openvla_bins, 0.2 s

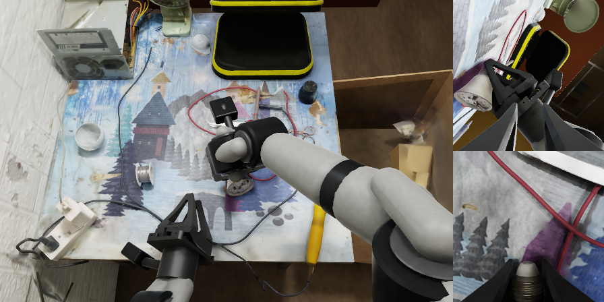R 8 22 748, -13 14 98, 95 -27 16, 25. L -58 89 634, 14 -80 59, -46 -58 -67, 22. Camera 711, -2 -41 -91

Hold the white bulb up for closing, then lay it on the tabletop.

128 128 127 128 127 129 0 130 128 129 136 109 145 61
